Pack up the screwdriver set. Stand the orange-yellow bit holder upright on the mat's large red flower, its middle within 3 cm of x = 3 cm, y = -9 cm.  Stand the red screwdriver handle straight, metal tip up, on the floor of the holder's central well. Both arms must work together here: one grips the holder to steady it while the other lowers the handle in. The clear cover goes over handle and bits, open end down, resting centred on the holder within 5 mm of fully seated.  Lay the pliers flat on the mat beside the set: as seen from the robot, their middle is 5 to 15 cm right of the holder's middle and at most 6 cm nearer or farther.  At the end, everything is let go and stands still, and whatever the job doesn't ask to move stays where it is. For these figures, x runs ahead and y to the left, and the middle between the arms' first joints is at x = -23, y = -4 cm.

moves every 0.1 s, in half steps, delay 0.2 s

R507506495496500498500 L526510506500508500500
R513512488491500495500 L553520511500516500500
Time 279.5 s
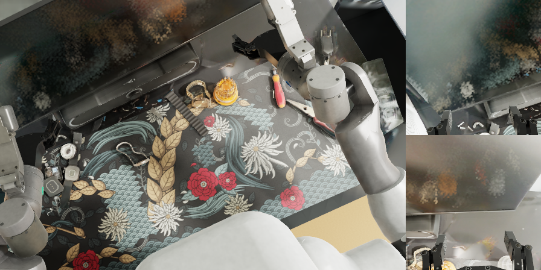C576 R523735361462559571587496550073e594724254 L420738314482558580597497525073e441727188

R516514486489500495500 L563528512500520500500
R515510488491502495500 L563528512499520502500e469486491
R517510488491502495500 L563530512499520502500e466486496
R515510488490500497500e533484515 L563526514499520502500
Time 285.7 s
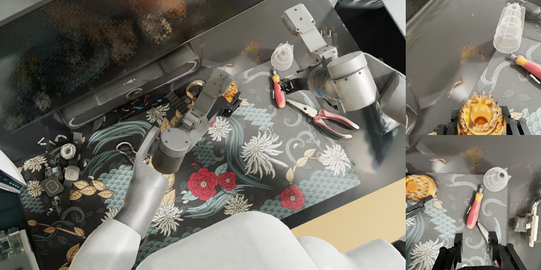C576 R545754342481591535588500548031e627688277 L515782346546556569583500444050e450725231

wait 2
L500470500
L500440500
L496430487501502498490
Re504482511 L491438469501504498490
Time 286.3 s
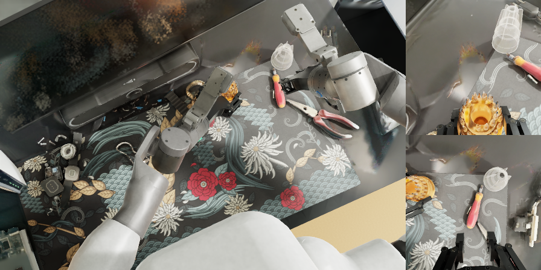C576 R545754342481591535588500548029e627687277 L516779346546557568583500444050e449725230

Re505480512 L485468445500506500490
L486486435500508500490
R499502502 L484502427498508499490
R498506504498502499500 L486502426500508500490
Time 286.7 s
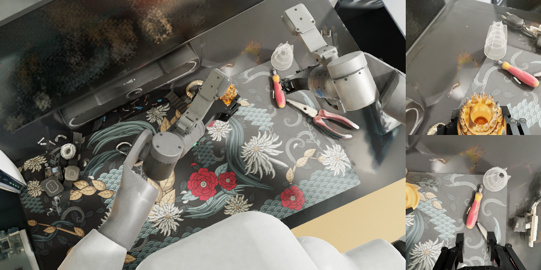C576 R545754342481591536588500548029e627685278 L514769340548556567581500442050e443726226

R498522513491510495500 L486504426500508500490
R495534522487516495500e466532532 L487506428501508498490
R490536529487516495500e462524539 L485510427498508499490
R494536530488516494500 L486512426498508499490
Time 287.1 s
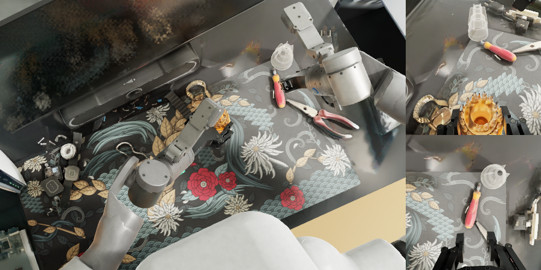C576 R545757343484593532590500543029e624690280 L510770324552556564577500436050e434725214

R492536529487516495500 L487512428500508500490
R493536528487518495500e463510537 L485518427500508500490
R494534526488516496500e468496540 L487516433498506499490
R499526524491512495500 L489514443498504499490
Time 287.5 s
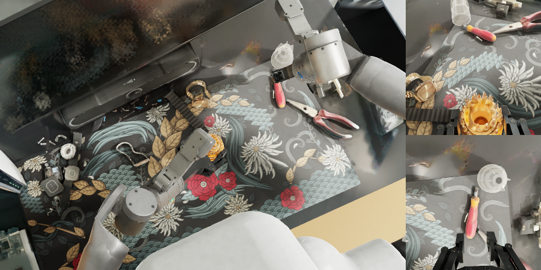C576 R544765348491597523595501532029e615696286 L507772310556556561573500432050e427722203

R502522519493512496500 L493510456500504500490
R501512512496508498500 L496506473
R500510509496506498500e494476524 L497504479500504500490
R502512510495506497500e494472530 L498504477
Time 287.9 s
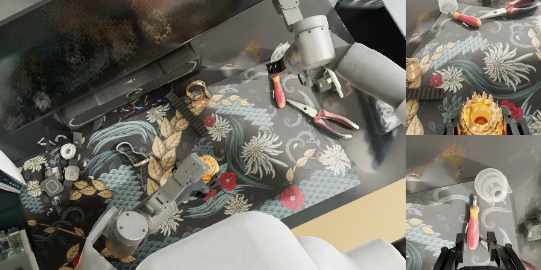C576 R543771351495598517597501524029e610697292 L505775300558556559571500430050e423719196

R507508517498506495500 L497506476
R503508513 L498504481
R501508507498504499500 L497502485500502500490
R504508506496504498500e495480518 L497502485
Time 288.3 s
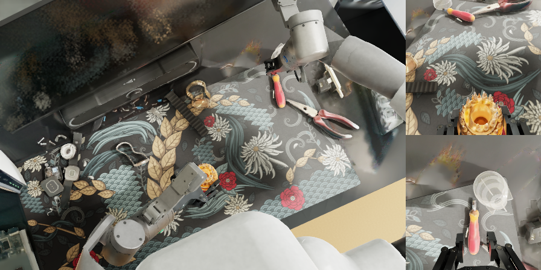C576 R542773353497599515598500521029e608694296 L504776296559556558570500429050e421717193

R504506506496504498500e496476521 L497502485
R507504513499504497500 L499502484498502499490
R506504510 L499502488
R504502505 L501500494
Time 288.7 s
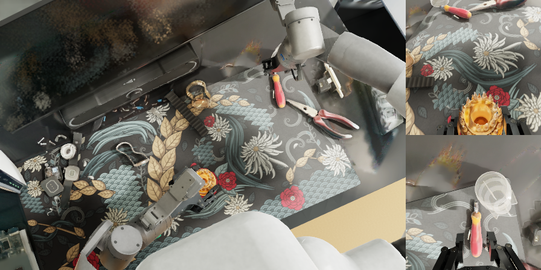C576 R542775353497599512598500519029e607693298 L503776293559556558570500428050e420716192

R505500503
R505500503
R505500503
R505500503
R503498504
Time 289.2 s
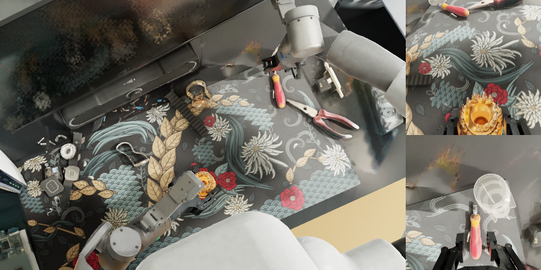C576 R542775354498599512598500518029e606693298 L503777292560557557569500428050e420716191

hold
hold
hold
hold
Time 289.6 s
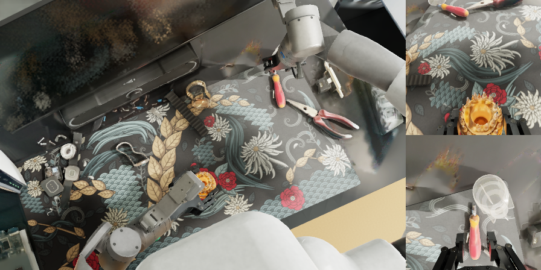C576 R542775354498599512598500518029e606693298 L503777292560557557569500428050e420716191

hold
R502522501500502500500 L501510503
R501538503 L501516503
R499544497498502499500 L500520500502500501490
R497526496 L500512500
R497520496 L501512498
R497522501e494496508 L502510501
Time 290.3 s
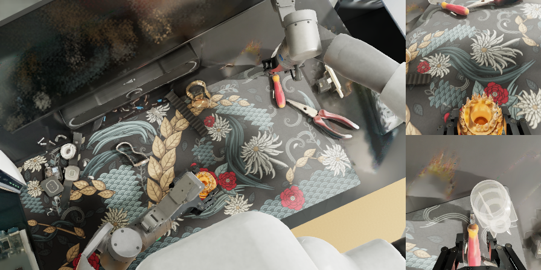C576 R543781355499599513599499516029e604695298 L503779292560556557569500428050e420716191

R498522499e494494508 L500510500
R501514503 L500508500
R499514502 L500508500
R497516501 L500508500
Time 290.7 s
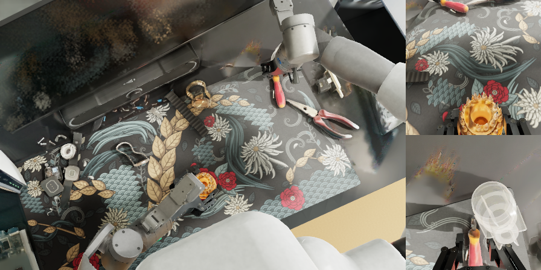C576 R543785355499599512599499516029e603695299 L503781292560556557569500428050e421717191

R498516499 L500508500
R499514497 L502508501
R497510496 L502506501
R497504496
